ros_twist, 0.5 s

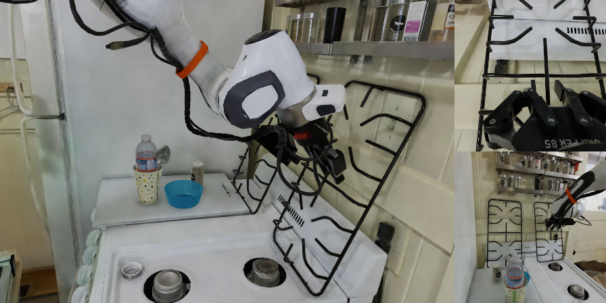R 750 -98 250, 59 -11 -80, 20 98 1, 39. Camera 228 -526 504, 47 82 -33, 88 -47 7

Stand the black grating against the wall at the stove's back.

twist: {linear: {x: -0.099, y: 0.018, z: 0.138}, angular: {x: 0.00, y: 0.00, z: 0.00}}
gripper: {position: 0.087}
